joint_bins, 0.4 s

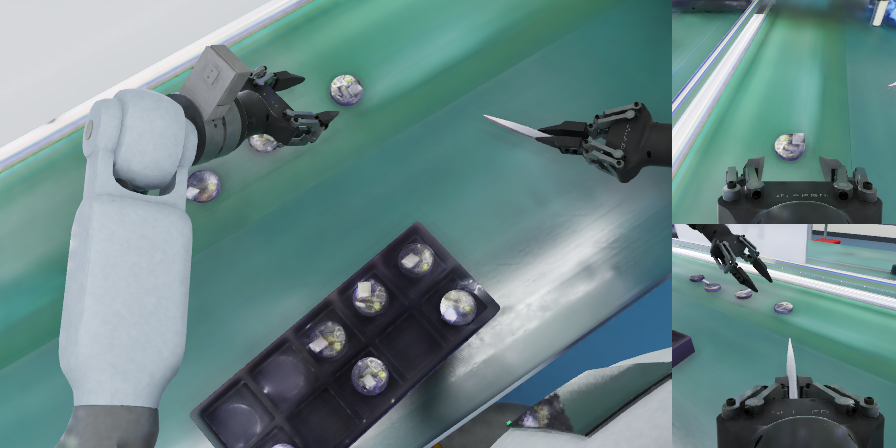R joints -101 56 50 112 21 -10 -39, 362 -283 47, 70 51 -50, 59 -81 1, 9. L joints 17 -69 17 -73 -8 30 56, 553 -78 52, 13 -73 -67, -99 -17 0, 62. Camera 136 163 967, 28 -18 -94, -54 -84 0

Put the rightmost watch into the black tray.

128 128 128 128 128 128 128 0 128 125 129 131 128 127 126 151
